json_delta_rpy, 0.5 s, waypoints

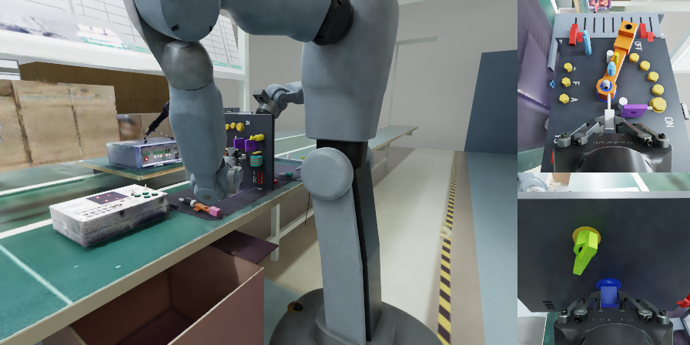R 350 47 141, 4 71 -70, 100 -7 -1, 24. L 291 125 146, 45 -89 0, 0 0 100, 14. Camera -273 801 309, 57 -79 -24, -81 -59 0

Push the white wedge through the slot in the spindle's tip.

{"right": {"position": {"x": -0.1, "y": 0.1, "z": 0.1}, "grip": 0.00}, "left": {"position": {"x": 3.4, "y": 0.9, "z": -4.5}, "rotation": {"roll": -0.5, "pitch": 0.5, "yaw": 0.5}, "grip": 0.00}}
